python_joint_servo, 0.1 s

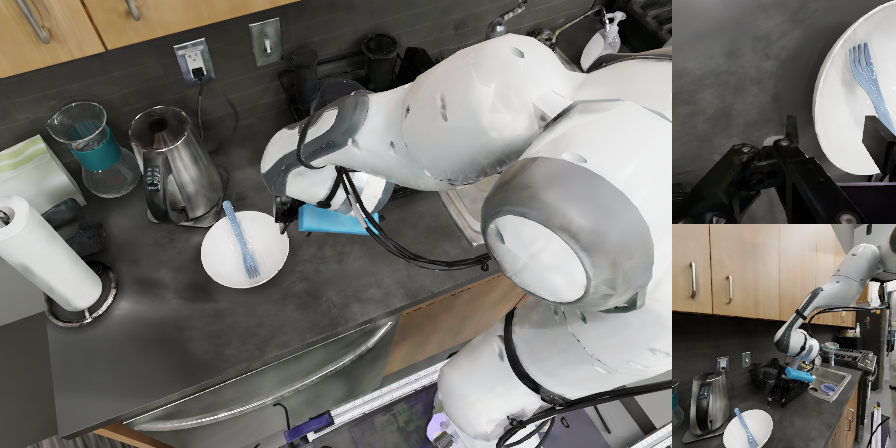R joints 5 -5 12 -153 52 153 -13, 421 161 256, 10 39 -91, 25 88 40, 49. Camera -47 284 1070, 47 -21 -86, -42 -91 -1
arm.servo_j([0.089, -0.082, 0.211, -2.672, 0.904, 2.678, -0.236])
arm.gripper.move(0.049)

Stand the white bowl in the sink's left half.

arm.servo_j([0.103, 0.013, 0.228, -2.641, 1.022, 2.738, -0.340])
arm.gripper.move(0.032)
